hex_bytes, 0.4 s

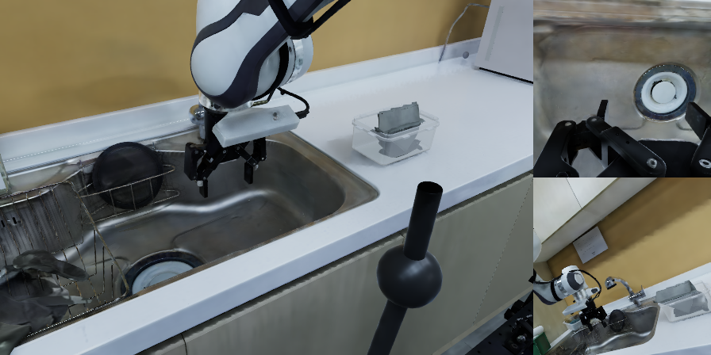R -73 420 638, -5 100 1, -84 -3 -54, 87. Camera 759, 0 53 85, 100 0 0

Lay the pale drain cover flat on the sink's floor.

617B15BD97FE83D803018
